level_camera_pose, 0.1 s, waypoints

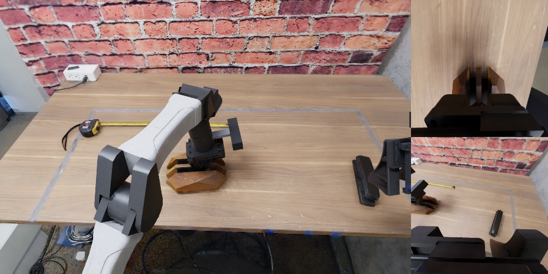R 364 426 284, -11 64 76, 99 0 14, 59. L -39 577 431, 18 98 1, 7 0 -100, 8. Camera 624, -1 72 69, 100 2 0
R591607321489564576599500514059 L490644358518598501507500400008

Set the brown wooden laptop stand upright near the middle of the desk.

R591606321490564576599500514058 L490646357517598501509500400000
